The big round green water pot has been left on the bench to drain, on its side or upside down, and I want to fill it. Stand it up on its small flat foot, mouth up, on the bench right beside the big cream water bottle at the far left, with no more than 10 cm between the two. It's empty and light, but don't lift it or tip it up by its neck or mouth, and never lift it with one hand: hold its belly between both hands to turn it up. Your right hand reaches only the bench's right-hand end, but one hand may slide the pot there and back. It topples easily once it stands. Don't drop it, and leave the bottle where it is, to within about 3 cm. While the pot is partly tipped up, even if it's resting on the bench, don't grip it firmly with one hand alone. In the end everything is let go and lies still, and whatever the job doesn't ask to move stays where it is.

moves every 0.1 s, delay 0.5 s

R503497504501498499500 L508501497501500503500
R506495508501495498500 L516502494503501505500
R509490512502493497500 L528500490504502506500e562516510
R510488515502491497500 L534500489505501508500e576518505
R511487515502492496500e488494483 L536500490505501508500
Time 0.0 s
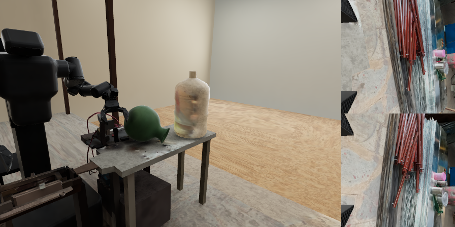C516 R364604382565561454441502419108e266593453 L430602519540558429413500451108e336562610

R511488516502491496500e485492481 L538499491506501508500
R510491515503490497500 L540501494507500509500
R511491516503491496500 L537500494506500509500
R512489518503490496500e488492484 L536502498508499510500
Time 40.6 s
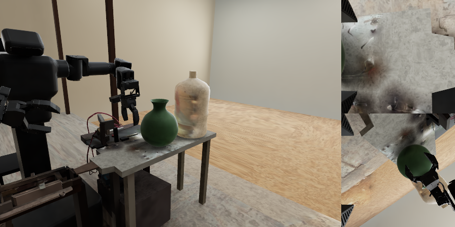C516 R393571443575537555557422475107e259541397 L446607530506600506436499576108e415526603

hold
hold
hold
hold
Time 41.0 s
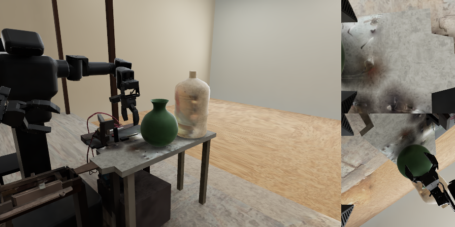C516 R393571443575537555557422475107e259541397 L446607530506600506436499576108e415526603

hold
hold
hold
hold
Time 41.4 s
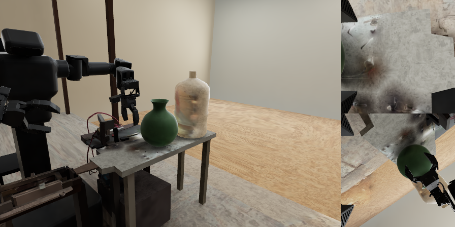C516 R393571443575537555557422475107e259541397 L446607530506600506436500577108e415526603

hold
hold
hold
hold
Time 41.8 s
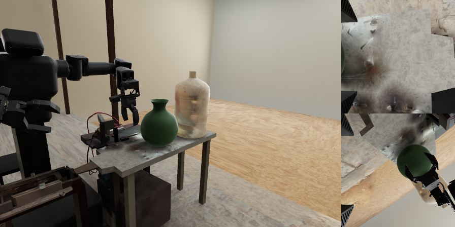C516 R393571443575537555557422475107e259541397 L446607530506600506436500577108e415526603

done
